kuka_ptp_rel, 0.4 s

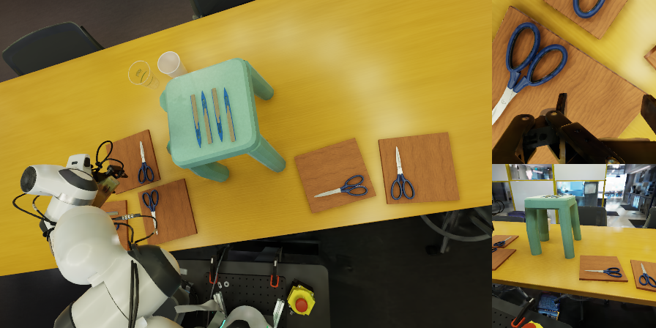R joints 17 48 37 -90 -36 126 16, 477 503 67, 1 -3 -100, -77 64 -3, 71. Camera 452 -196 965, 11 22 -97, 3 -98 -22

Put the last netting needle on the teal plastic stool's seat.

PTP_REL {A1 4.78, A2 2.35, A3 3.22, A4 0.66, A5 -3.35, A6 -1.04, A7 -22.86}
GRIP(70.7)
